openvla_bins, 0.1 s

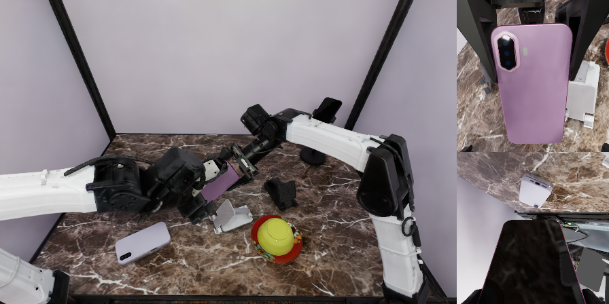R -15 72 623, -77 63 10, 58 76 -29, 72. L -70 97 568, 35 9 93, 57 77 -29, 94. Camera 660, 1 -76 -65

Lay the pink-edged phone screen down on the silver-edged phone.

128 128 128 128 128 128 84 131 128 134 128 129 127 255
